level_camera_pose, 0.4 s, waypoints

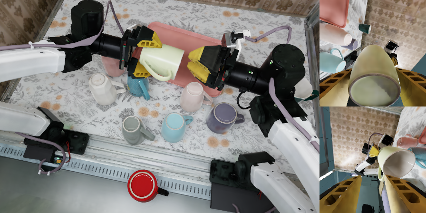R 78 411 302, -93 1 37, 9 98 19, 45. L -14 462 350, 97 16 -19, 20 -94 26, 76. Camera 701, 0 91 41, 100 0 0
R519603325407501537509598519045 L497616338597516481520406526076

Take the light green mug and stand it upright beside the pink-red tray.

R518603327408498539508597523046 L497612338597506478512404526035
